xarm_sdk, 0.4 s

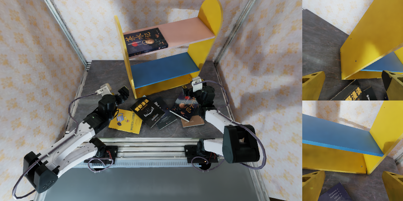R 387 -265 174, 95 18 -24, 24 -93 27, 88. L 296 186 228, 95 -9 -31, 11 -83 55, 87. Camera -112 1 854, 48 0 -87, -1 -100 0
right.set_servo_cartesian([387.4, -265.2, 173.9, 132.1, -68.7, 60.5])
right.set_gripper_position(803)
left.set_servo_cartesian([296.5, 186.4, 227.8, 119.4, -50.6, 61.1])
left.set_gripper_position(792)

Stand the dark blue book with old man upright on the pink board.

right.set_servo_cartesian([388.6, -232.0, 249.8, 103.3, -54.0, 98.7])
right.set_gripper_position(789)
left.set_servo_cartesian([282.6, 156.9, 312.2, 105.5, -30.5, 77.2])
left.set_gripper_position(742)
